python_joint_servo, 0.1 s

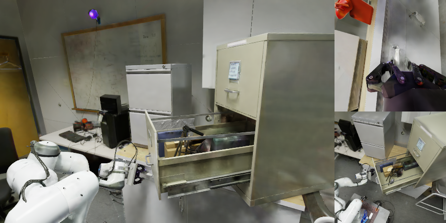R joints 90 86 -63 -117 -29 183 20, 637 197 -90, 80 -38 -46, -52 -7 -85, 39. Camera -192 -533 662, 82 52 -25, 53 -85 -3
arm.servo_j([1.571, 1.507, -1.107, -2.048, -0.504, 3.189, 0.355])
arm.gripper.move(0.039)

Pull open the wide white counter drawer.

arm.servo_j([1.564, 1.517, -1.120, -2.040, -0.492, 3.219, 0.373])
arm.gripper.move(0.000)
